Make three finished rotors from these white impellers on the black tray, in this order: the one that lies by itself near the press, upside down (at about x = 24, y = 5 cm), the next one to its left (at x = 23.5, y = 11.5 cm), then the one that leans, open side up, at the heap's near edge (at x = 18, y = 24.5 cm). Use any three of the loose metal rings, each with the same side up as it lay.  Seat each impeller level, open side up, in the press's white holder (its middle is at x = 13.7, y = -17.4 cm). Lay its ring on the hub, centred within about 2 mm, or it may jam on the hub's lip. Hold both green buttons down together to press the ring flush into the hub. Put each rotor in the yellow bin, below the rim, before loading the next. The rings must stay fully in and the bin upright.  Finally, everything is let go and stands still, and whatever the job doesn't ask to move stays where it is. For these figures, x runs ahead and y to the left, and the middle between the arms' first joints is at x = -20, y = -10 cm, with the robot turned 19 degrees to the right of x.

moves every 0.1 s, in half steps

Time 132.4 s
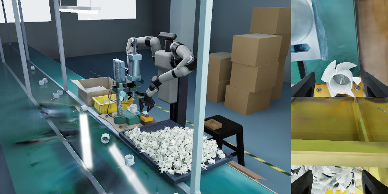C520 R458696747468593482549500413055e476585818 L499691680477597511590517540054e576592650

R495496497
R495496497
R495496497
R497498498
hold
R498468499 L504472491501500498500
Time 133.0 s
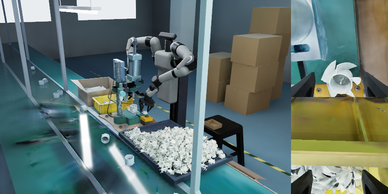C520 R458695747468593482549500413055e477584818 L500691681478597512590516540054e576591650

R496440499 L511444481502500497500
R497428498 L511450452506500492500
R495434497 L509474433508504488500
R499440502 L513492417508502484500
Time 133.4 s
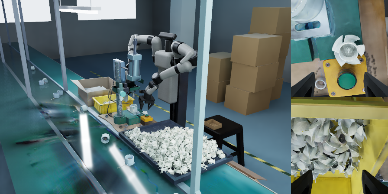C520 R458684746469593482549499413055e483578822 L501684671484597517592509538054e581585652

R497460501 L514498447506500487500
R513462487495496511500 L505500460501510491500
R538460475492490516500 L505504465502522489500
R540464476493490514500 L502506458499518490500
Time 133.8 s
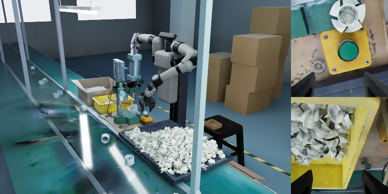C520 R463676743465590476553499415055e487576824 L503684661493598519595501531054e581584652

R535478473492492516500 L495504479498520496500
R541488465489490519500 L496508499497526498500
R560492458489488517500 L497508498497526498500
R556496453491488513500 L498510492495524497500
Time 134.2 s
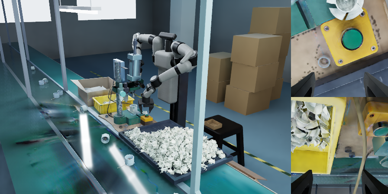C520 R470673736455583467559500419055e486577824 L502685658497598517599500515054e579585652

R558500450492488512500 L496510495494524498500
R561500445491488511500 L493510496496526499500
R544502467494492506500 L497506501498516499500
R539504464495492504500 L498506496497516498500
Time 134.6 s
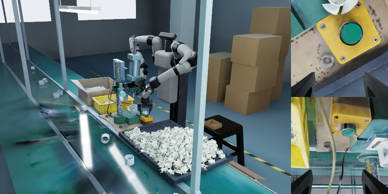C520 R479673728452578460564500424055e477582816 L501686657500599515600500500054e577586651

R540506455496494507500 L496508495496522499500
R555508443494490506500 L494508494496526499500
R552508444494490506500 L494508494494524498500
R549508441494490506500 L494510494495524497500
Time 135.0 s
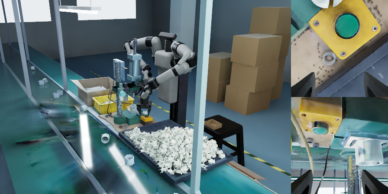C520 R489674718451574454569500427055e468591805 L500687656502599511599499484054e575587651

R551506438494490506500 L494510494495526497500
R531500458495494504500e479548459 L497506498497516498500
R528504459496494502500e484550460 L497506498497516501500
R526512450498494503500 L496508495496522499500
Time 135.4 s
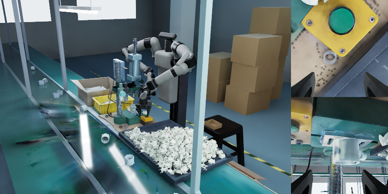C520 R495675708451571449572500431055e463601795 L500688654505600507595498470054e572588650

R537514431497490505500 L493510493496524499500
R534514429497492505500 L491508496496524499500
R525516430498492503500 L492508494496526499500
R520516434497494501500 L492508497496524499500
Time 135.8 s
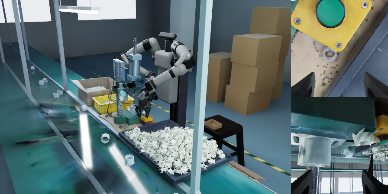C520 R499678694452568445576500435055e461611781 L499690652507600503589495454054e569590650

R513512458 L493506500497516501500
R513510466500498500500 L493506500497514501500
R510510468502498501500 L495506497497516501500
R506506463501498503500 L494506498497516501500
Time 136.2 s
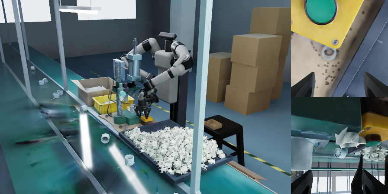C520 R501680686453568443577500437055e462616775 L498691651507600499583494445054e568591649

R506506473 L493506500498514499500
R505506479499498502500 L493504500500512500500
R503504485e502498479 L494504501500508500500
R502502489e500494486 L496506499497514501500
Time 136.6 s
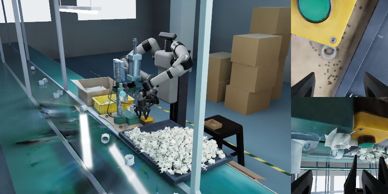C520 R502681683453567442578500437055e462618771 L498691650508600498579493439054e566591649

R502498494 L493508496496522499500
L492508497496524499500
L491506499497514501500
L493506500499516502500
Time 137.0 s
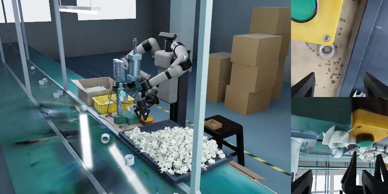C520 R502681682453567442578500437055e462617770 L497692649508600494571490430054e564592649

L493506496497520501500
R501500503 L495506497497518501500
L493504503500510500500
L497504505
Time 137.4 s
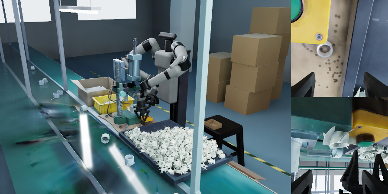C520 R502681682453567442578500437055e462617770 L497693648507599491563489423054e562593649

L498502503
L498502503
L498502503
L498502503
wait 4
R498506496495500504500
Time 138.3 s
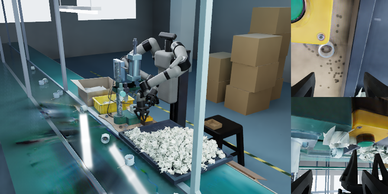C520 R502681682453566442578500437055e462617770 L496693649507599492562489423054e562593649

R496514492489498509500
R495518489487498513500
R498518489485498512500
R499516487482498512500
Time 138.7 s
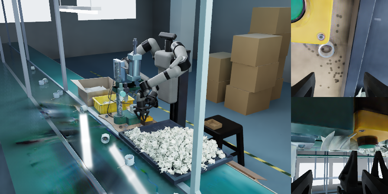C520 R501684680449556435579500438055e463621769 L496693649507599492562489423054e562593649

R497520491484500513500
R498518492489500509500
R500514493494500506500
R499510494
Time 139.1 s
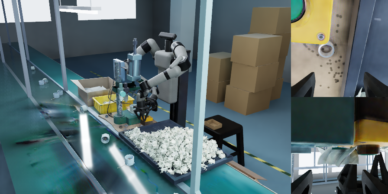C520 R500687679446549431579501439055e465625767 L496693649507599492562489423054e562593649

R499510497496500502500e504498483
R499508497e503494481
R501508496
R496506495
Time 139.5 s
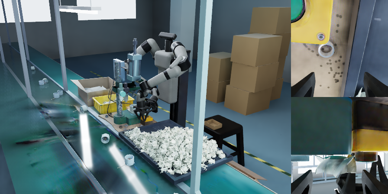C520 R500690679446547430579500439055e466625765 L496693649507599492562489423054e562593649

R495508497
R497504498
hold
R502500497
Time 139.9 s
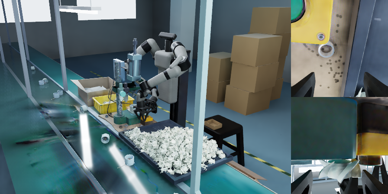C520 R499690679446547430579501439055e466625765 L496693649507599492562489423054e562593649

R502500497
hold
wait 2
R500500500500500500495
R500500500500500500495
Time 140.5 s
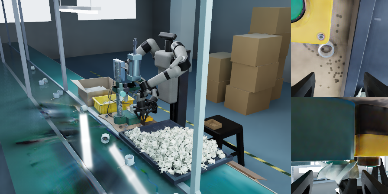C520 R500691679446547430579501439052e466625765 L496693649507599492562489423054e562593649

R500500500500500500492
R500498500500500500492
R500500500500500500492
R500500500500500500492
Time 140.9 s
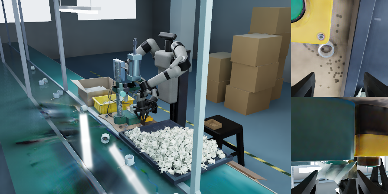C520 R500691679446547430579501439041e466625765 L496693649507599492562489423054e562593649

R500498500500500500492
R500500500500500500495
R500500500500500500495
R500500500500500500506
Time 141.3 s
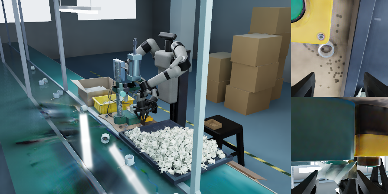C520 R500691679446547430579501439041e466624765 L496693649507599492562489423054e562593649

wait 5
R499466502
R501434503
R492410509
R476408518502504504500
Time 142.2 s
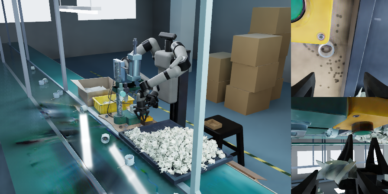C520 R501678679448548429580499440041e463617767 L496693649507599492562489423054e562593649

R453442534502506504500
R439476541501508503500
R428498546503508502500
R455500535
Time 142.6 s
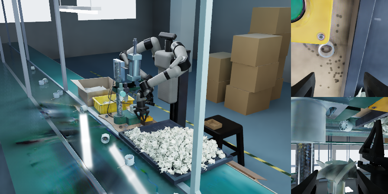C520 R490672686443547432577501436041e461607776 L496693649507599492562489423054e562593649

R462496520500502500500
R463502516
R459504518500504500500
R466502515
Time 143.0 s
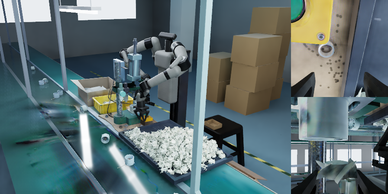C520 R484672689443547432576500436041e461603781 L496693649507599492562489423054e562593649

R475502512
R480502508
R487506501
R491510496
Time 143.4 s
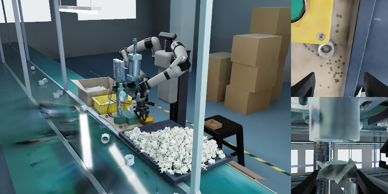C520 R481672690443547433576500435041e461602783 L496693649507599492562489423054e562593649

R493512496
R496510495
R497508491
R494508491
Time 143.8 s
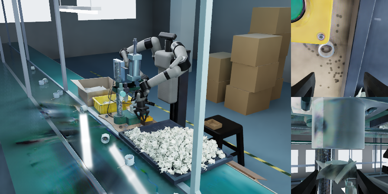C520 R479675689443547433576501435041e461603782 L496693649507599492562489423054e562593649

R497506493
R499502497
hold
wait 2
R501504498 L496520517500500500495
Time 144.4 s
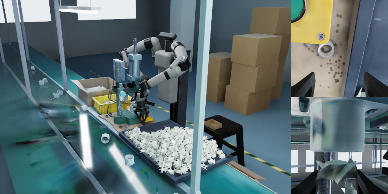C520 R479675689443547433576501435041e461604782 L496694649507599491563489423053e562594649

R500508500 L494536527500500500495
R502508501 L493538532500500500492
R502504501 L500536517501500498492
L501532506500500500492
